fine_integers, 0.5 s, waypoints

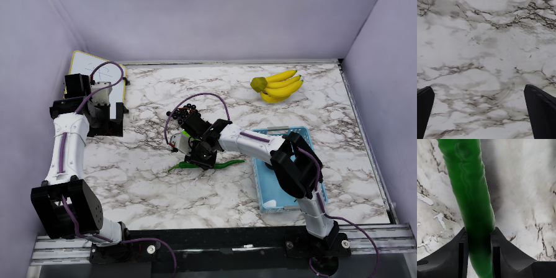R 278 46 27, 6 32 -94, 98 -18 0, 21. L 333 355 173, 46 -2 -89, -3 -100 1, 89. Camera -145 47 964, 49 -2 -87, -3 -100 0
27844,4621,2678,-22287,-18612,-3758,2097,33260,35498,17312,30400,-407,7322,8906

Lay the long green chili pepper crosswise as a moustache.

27978,4292,2145,-22338,-18576,-3702,0,33252,35492,17307,30400,-409,7312,8920
